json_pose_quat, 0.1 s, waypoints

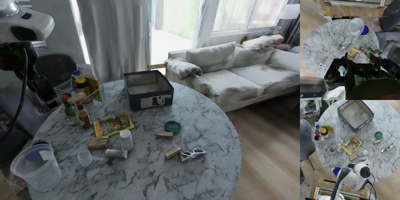R 335 -106 348, 15 18 -97, 2 98 19, 82. Camera 231 -515 567, 67 47 -57, 57 -82 0
{"arm": {"position": [0.335, -0.106, 0.348], "rotation": [0.072, 0.018, 0.993, 0.092], "gripper": 0.082}}

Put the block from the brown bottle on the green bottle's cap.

{"arm": {"position": [0.370, -0.070, 0.330], "rotation": [0.068, 0.017, 0.994, 0.088], "gripper": 0.075}}
